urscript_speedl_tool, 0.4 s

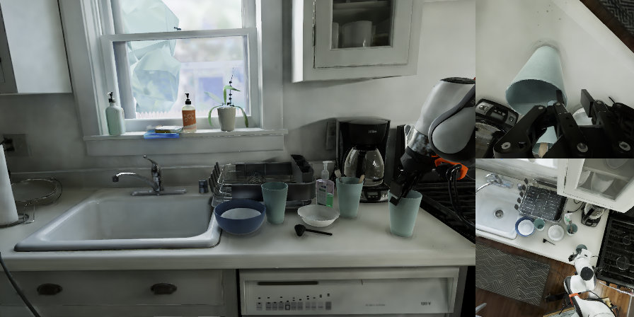R 443 311 784, -12 92 37, -84 11 -54, 32. Camera 439, -1 22 97, 100 4 0

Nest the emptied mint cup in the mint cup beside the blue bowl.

speedl(in_tool([-0.001, 0.000, -0.001, 0.00, 0.00, 0.00]), a=5)
rq_move(163)
